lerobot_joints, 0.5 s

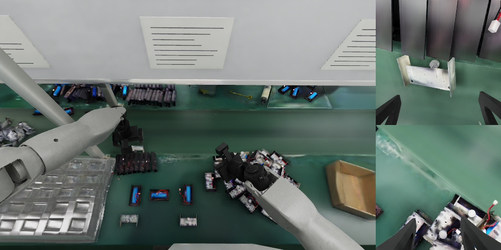R joints 10 -34 33 113 -21 -45 1, 409 -76 133, 49 41 -77, 64 -77 0, 48. L joints 45 47 -80 -70 -48 -46 50, 533 331 41, -12 -2 -99, -23 97 1, 89. Torso joints -240. Base. Head 0 60. Camera 163 62 878, 49 -1 -87, 0 -100 1
{"right_j1.pos": 9.7, "right_j2.pos": -34.3, "right_j3.pos": 32.9, "right_j4.pos": 112.8, "right_j5.pos": -21.1, "right_j6.pos": -45.2, "right_j7.pos": 0.9, "right_grip.pos": 54, "left_j1.pos": 44.9, "left_j2.pos": 47.3, "left_j3.pos": -79.9, "left_j4.pos": -69.6, "left_j5.pos": -48.2, "left_j6.pos": -45.6, "left_j7.pos": 50.1, "left_grip.pos": 99, "t1.pos": -240.0, "forward.pos": 0.0, "left.pos": 0.0, "turn_left.pos": 0.0, "pan.pos": 0.0, "tilt.pos": 60.3}

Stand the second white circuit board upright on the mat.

{"right_j1.pos": 9.7, "right_j2.pos": -34.3, "right_j3.pos": 32.9, "right_j4.pos": 112.8, "right_j5.pos": -21.1, "right_j6.pos": -45.2, "right_j7.pos": 0.9, "right_grip.pos": 56, "left_j1.pos": 46.1, "left_j2.pos": 44.2, "left_j3.pos": -85.3, "left_j4.pos": -65.1, "left_j5.pos": -49.2, "left_j6.pos": -44.1, "left_j7.pos": 45.4, "left_grip.pos": 100, "t1.pos": -240.0, "forward.pos": 0.0, "left.pos": 0.0, "turn_left.pos": 0.0, "pan.pos": 0.0, "tilt.pos": 60.3}
